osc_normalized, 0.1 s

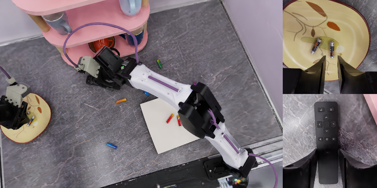R 447 87 18, 29 55 -79, 89 -45 1, 38. L 369 411 59, 26 -24 -94, -66 -75 1, 20. Camera 155 13 746, 27 -8 -96, -26 -97 1

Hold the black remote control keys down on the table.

[-0.007, -0.001, 0.062, 0.023, -0.036, 0.039, 1.00, -0.023, -0.064, 0.012, -0.052, -0.036, 0.091, -0.40]
